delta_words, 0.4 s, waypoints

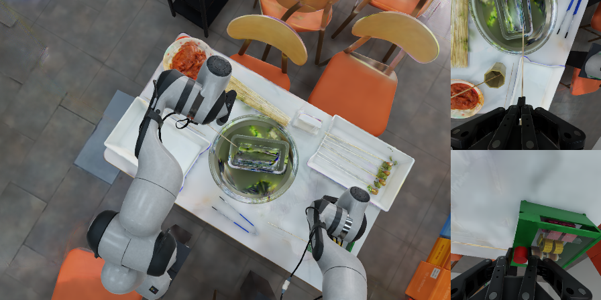R 397 1395 -167, -12 86 -49, 97 0 -23, 33. L -108 1142 283, -25 96 -15, -31 -22 -93, 3. Camera 1475, 0 99 14, 100 0 0

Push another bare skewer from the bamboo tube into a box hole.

R down 11 near 4 ccw 1 close 1 L right 68 down 68 near 101 tipnear 4 ccw 1 tipright 13 close 3
